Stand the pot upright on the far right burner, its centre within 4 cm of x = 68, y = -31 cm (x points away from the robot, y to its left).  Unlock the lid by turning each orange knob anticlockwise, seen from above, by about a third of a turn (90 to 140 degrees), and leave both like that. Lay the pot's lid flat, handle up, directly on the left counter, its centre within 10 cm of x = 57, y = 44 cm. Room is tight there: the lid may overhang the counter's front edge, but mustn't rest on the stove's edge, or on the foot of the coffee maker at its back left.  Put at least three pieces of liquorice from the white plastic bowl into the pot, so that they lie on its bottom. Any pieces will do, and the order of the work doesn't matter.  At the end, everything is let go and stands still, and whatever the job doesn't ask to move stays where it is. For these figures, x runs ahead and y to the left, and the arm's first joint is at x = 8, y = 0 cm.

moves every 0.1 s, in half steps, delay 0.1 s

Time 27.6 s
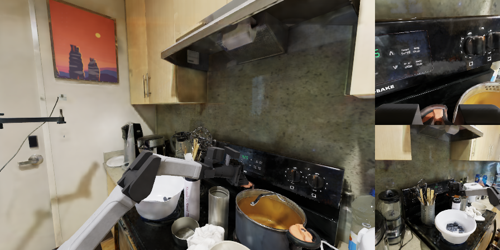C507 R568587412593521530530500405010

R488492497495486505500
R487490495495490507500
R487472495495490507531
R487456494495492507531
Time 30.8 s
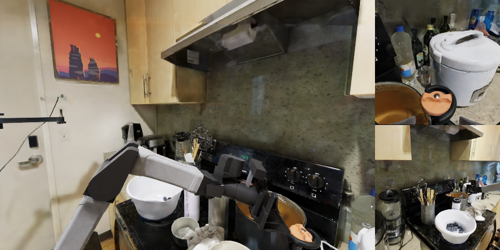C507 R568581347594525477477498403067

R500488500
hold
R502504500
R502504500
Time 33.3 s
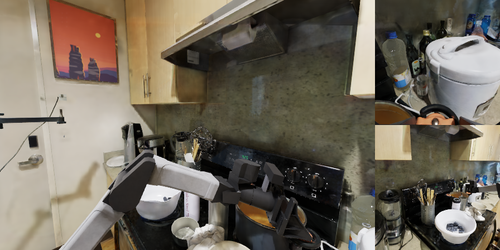C507 R581585344594521474474498404067

R514514500
R512512501
R510508503
R510506503
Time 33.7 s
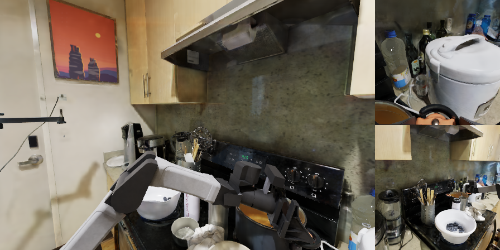C507 R582586344594521474473498404067

R510508503
R510508503
R506508503
R504504503
R502502502
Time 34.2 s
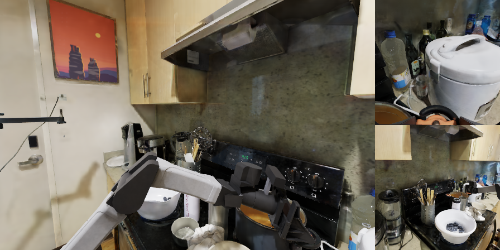C507 R583586344594521473473498404067

hold
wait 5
R500502502500500500495
R500504502500500500495
R500504502502500500495
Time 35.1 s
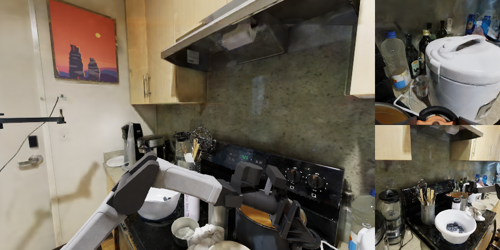C507 R583586344594521473473498404060

R500504504500500502495
R498504504500500502495
R498504502500502502495
R499504512500494502495
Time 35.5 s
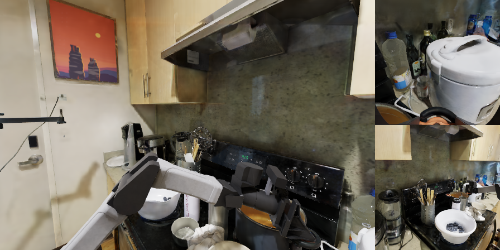C507 R583586344594520474474499403054

R503502524500486502495
R501502524500472502495
R499500528500458502495
R496504533500444502495
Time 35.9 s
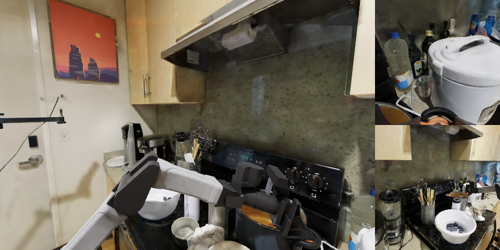C507 R584586345595520478478499402051

R486504536500436502508
R478506537498428504500
R474506537499422506500
R470508538499420506500
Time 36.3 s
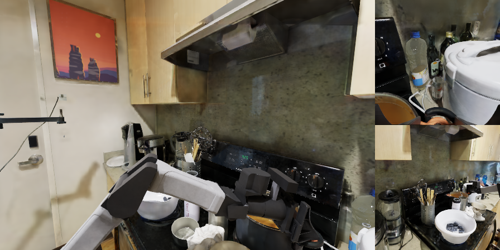C507 R585586346598520508509499400051

R464508537501418506500
R462508535501420506500
R462508533501420506500
R466506532500422504500
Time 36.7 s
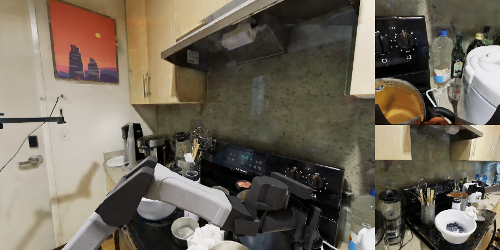C507 R584586346590521537538500408051

R471506530502424502500
R473506527502428502500
R473506523504434502500
R482504516504446502500
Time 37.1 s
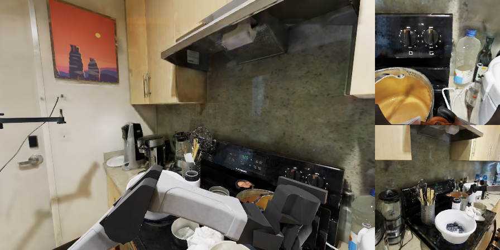C507 R583586347571522567569500427051

R491502511504456502500
R491502509504470502500
R491502509504482500500
R504492500502500500500
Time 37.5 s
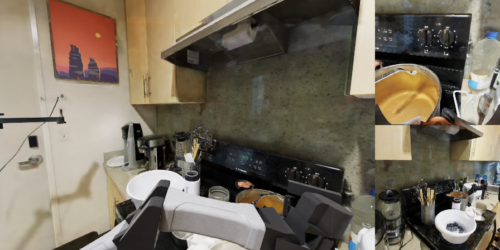C507 R582586347559521578579502439051

R517480490500512500500
R522472483500536498523
R523462477500558498523
R512466468500580502513
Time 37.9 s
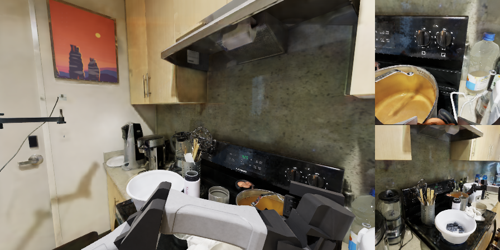C507 R585586346564520574576501435068

R503460471500590504500
R498460466500600502500
R493460461502606500500
R485460461502606498500
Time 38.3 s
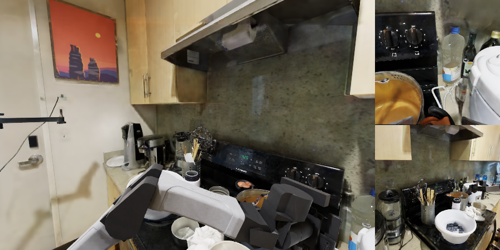C507 R586588344589524539540501408074

R479460462502606496500
R476460467501600494500
R474458469501594492500
R479456480501576492500
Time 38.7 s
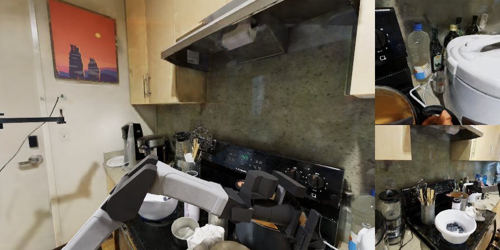C507 R585589344597525501501499400074

R489456493501560490500
R499464494503540488495
R499496490501526494495
R496520486500518500495
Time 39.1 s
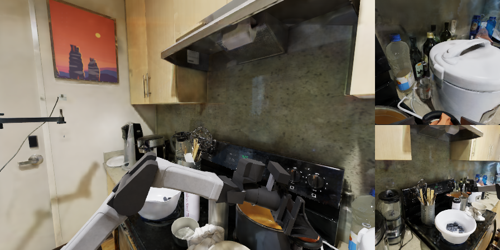C507 R584584344595521475475499403067

R497522490500512500495
R496508497502508498495
R496502500
R494504501
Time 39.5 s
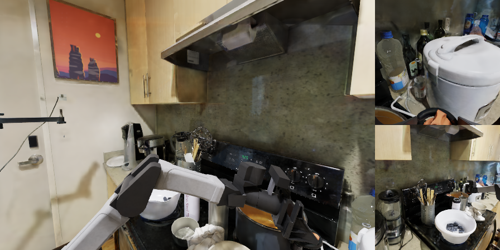C507 R584586343593521472471498404061

R494504501
R494504501
R494504501
R494506501
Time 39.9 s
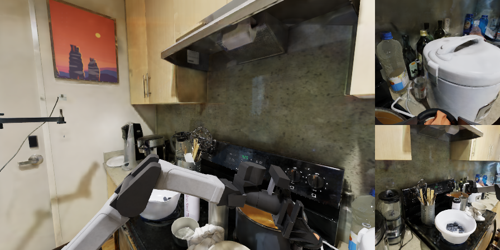C507 R585586343593521471470499404061

R494506503
R495506505
R497504504
R497502504
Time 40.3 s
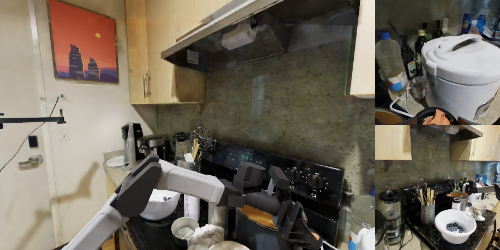C507 R584587342593521470469499405061

R498500504
R498500504
hold
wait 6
R503500508498498500460
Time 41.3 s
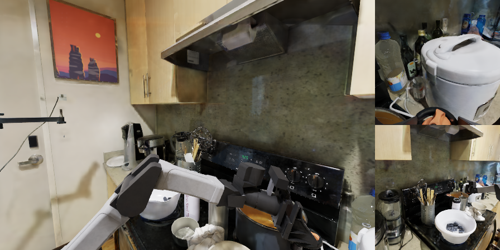C507 R584587343593521469469499405062

R507502511498498500460
R508500517500496500460
R508502517502494502478
R515498510502490500500
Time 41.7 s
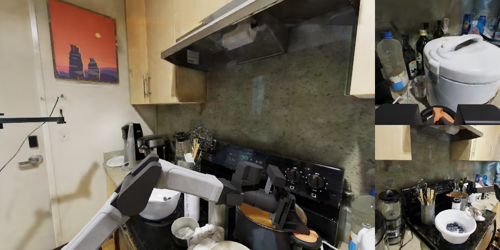C507 R583586344593521469469498405010

R519496520502484500500
R517496526500466500500
R516496532500450498500
R510500535500434500500
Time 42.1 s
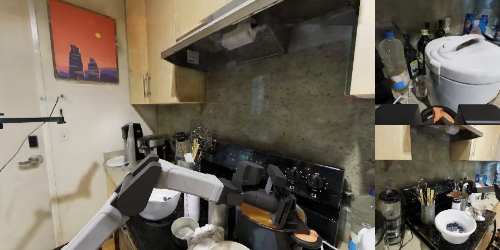C507 R585586345595520476475499403010

R500502534500424502500
R498502531500422502500
R493502527500422502500
R494502515500436502500
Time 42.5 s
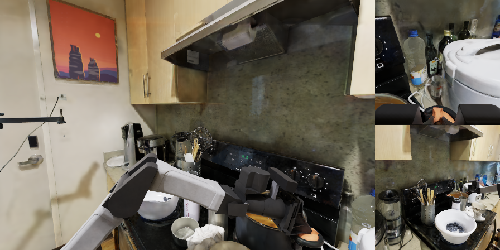C507 R585586346598521505505500400010

R496502502500448500500
R496500502500466500500
R494500503500478502500
R496498500500486502500
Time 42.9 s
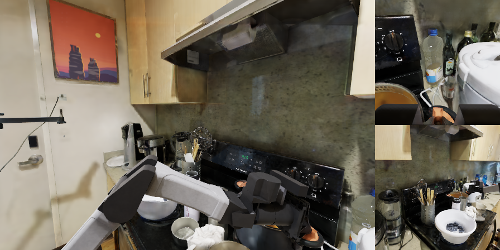C507 R585586347595521522522500403010

R496494498500490502500
R496478498500490504531
R494462499500492504531
R496436502500492502521
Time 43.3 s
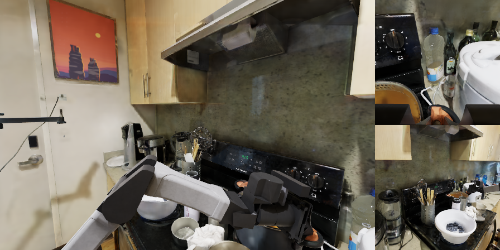C507 R584586348593524527527501404040

R503410488
R484380484499504492500
R466350486499506488500
R437348512497506490500
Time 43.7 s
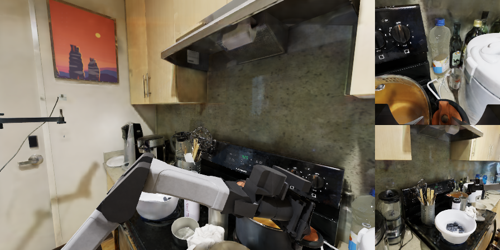C507 R580586348589536527528503404041

R420348538495506491500
R411374561495504495500
R408416570495504505500
R425460562497506506500
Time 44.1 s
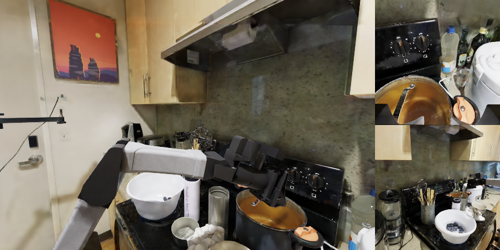C507 R567570359588538528530501405041

R442482551497508504500
R458498539498506500500
R470506532498506498500
R485488510501506494500
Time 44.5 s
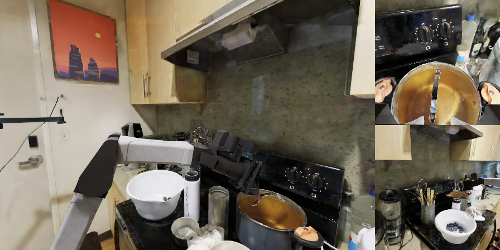C507 R554576373583547529533500405041

R499466492503508490500
R508448479504508485500
R509444477504508485500
R507446477503508488500
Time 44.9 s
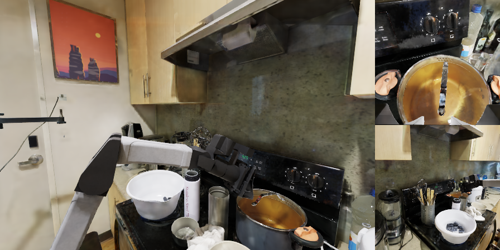C507 R553578375583548529533500405041

R508448479503508488500
R508452481503506488500
R506462487503504490500
R505482491
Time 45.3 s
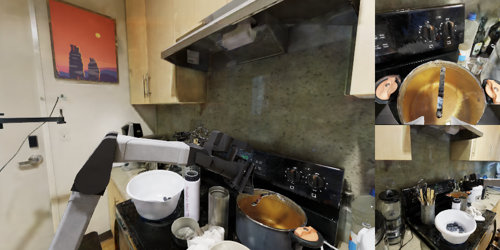C507 R553573374585544528531500405041

R505498493
R505506493
R505506495
R504506498
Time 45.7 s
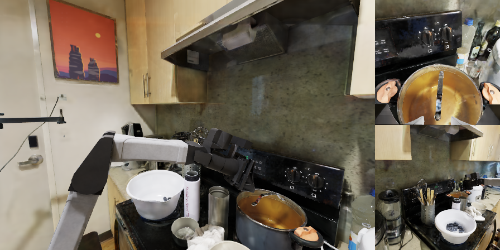C507 R554571373586543527530500405041

R502506500
R502506502
R502506502
R502506502
R502506502
R502506502
R502506502
R502504502
R502504502
R502504502
R502504502
R502504502
R523514507500502500500
R542522513500506500500
R560530517502510498500
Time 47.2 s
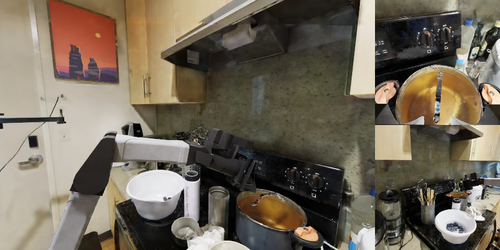C507 R557572374587542526529500404041

R566532516502512496500
R564526516502514496500
R563522519502514496500
R548514516503510496500
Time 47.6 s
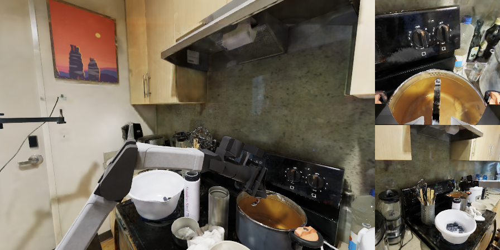C507 R569578376589541521524499403041

R532514512502508498500
R521516510
R519514510
R511510511
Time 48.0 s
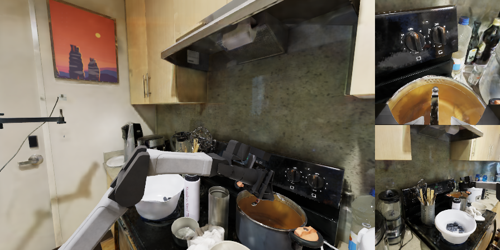C507 R573581377590540519521499402041

R503506510
R499502508
R499498508
R499498508
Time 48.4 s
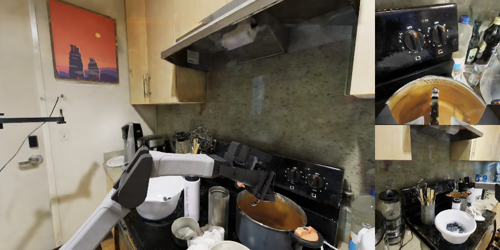C507 R574582377590540519521499402041

R499498508
R499500506
R498504504
R498506502
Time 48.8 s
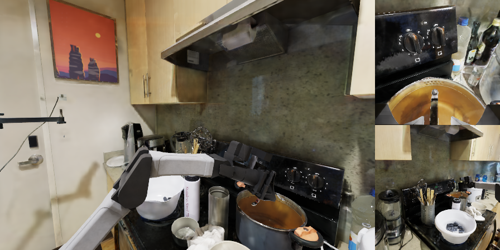C507 R575581377590539518520500402041

R498506502
R498504504
R498502502
R498502504
